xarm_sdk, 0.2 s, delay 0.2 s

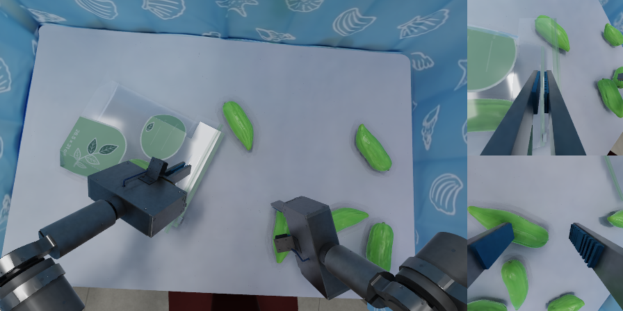R 314 -112 85, 16 20 -97, 95 24 20, 73. L 439 98 104, 37 -51 -78, -47 -83 32, 5. Camera 402 12 637, 12 -4 -99, -5 -100 4
right.set_servo_cartesian([314.2, -112.4, 84.9, 168.1, -8.5, 106.1])
right.set_gripper_position(839)
left.set_servo_cartesian([439.4, 98.4, 103.5, 157.7, -33.0, -16.8])
left.set_gripper_position(62)

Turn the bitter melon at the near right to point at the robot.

right.set_servo_cartesian([310.4, -131.4, 94.0, 169.7, -5.3, 106.0])
right.set_gripper_position(850)
left.set_servo_cartesian([439.5, 98.5, 103.6, 157.7, -32.9, -16.8])
left.set_gripper_position(0)
